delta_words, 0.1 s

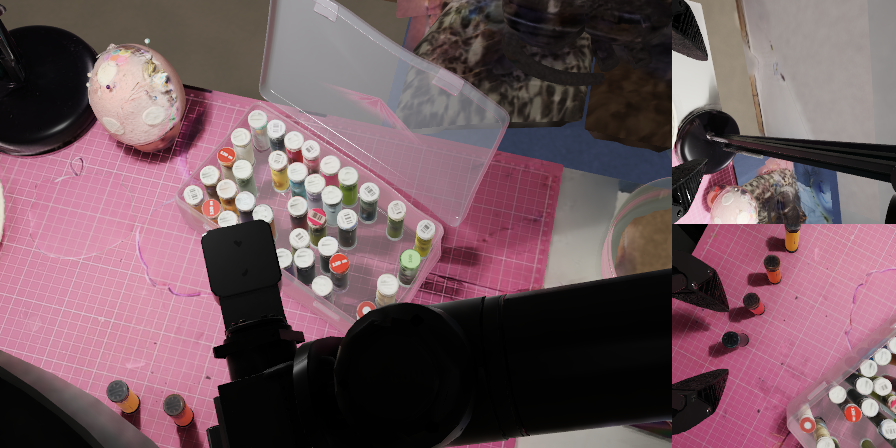R -53 792 143, -3 99 14, 97 0 24, 59. L -450 631 444, 38 59 71, 88 0 -47, 92. Camera 865, -1 92 39, 100 1 0

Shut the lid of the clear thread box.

R left 1 up 4 tipaway 0 open 1
